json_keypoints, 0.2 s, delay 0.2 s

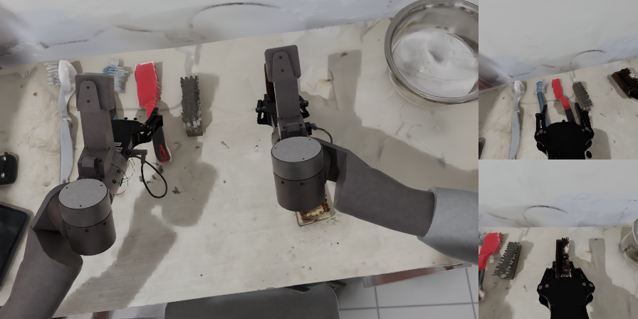R 509 -81 68, 74 1 -67, 3 -100 2, 33. L 488 175 103, 80 -13 -58, -15 -99 1, 69. Camera 147 -5 850, 31 0 -95, -7 -100 -3
{"right": {"points": [420.1, -82.4, 148.4, 508.3, -54.4, 67.5, 510.1, -107.2, 68.5]}, "left": {"points": [391.6, 189.7, 172.3, 481.6, 130.5, 103.1, 494.6, 218.7, 102.0]}}

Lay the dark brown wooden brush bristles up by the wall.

{"right": {"points": [421.5, -83.7, 126.5, 510.6, -71.8, 46.4, 511.2, -91.8, 46.6]}, "left": {"points": [391.6, 189.7, 172.4, 481.5, 130.0, 103.2, 494.6, 219.2, 101.9]}}
